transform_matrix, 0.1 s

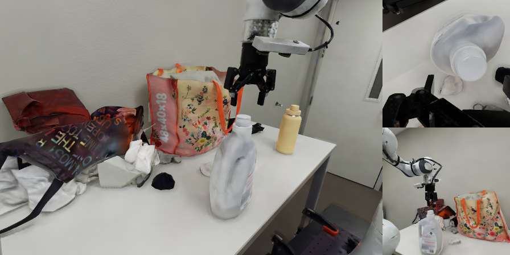R 379 95 332, 1 -1 -100, 31 95 0, 88. Camera 31 576 450, 74 -59 -32, -61 -79 6
matrix: -0.950 0.312 0.013 0.379 0.312 0.950 -0.007 0.095 -0.015 -0.003 -1.000 0.332; gripper: 0.088

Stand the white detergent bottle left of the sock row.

matrix: -0.939 0.345 0.002 0.372 0.345 0.939 0.002 0.103 -0.001 0.002 -1.000 0.335
